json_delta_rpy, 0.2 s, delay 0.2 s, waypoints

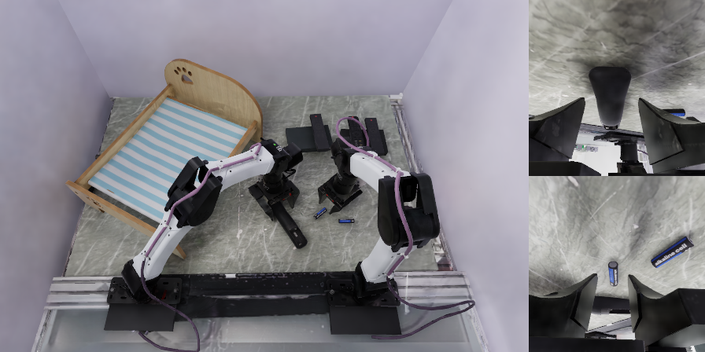R 263 -229 36, 2 -1 -100, -78 -63 -1, 41. L 250 -78 25, -11 -7 -99, 56 -83 0, 72. Camera -168 -15 958, 50 -1 -86, 1 -100 2

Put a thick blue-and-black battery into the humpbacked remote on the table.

{"right": {"position": {"x": 0.8, "y": 0.1, "z": 0.2}, "rotation": {"roll": 0.2, "pitch": 0.2, "yaw": 0.5}, "grip": 0.47}, "left": {"position": {"x": 11.4, "y": 8.2, "z": -3.4}, "rotation": {"roll": -3.4, "pitch": 3.8, "yaw": -2.1}}}
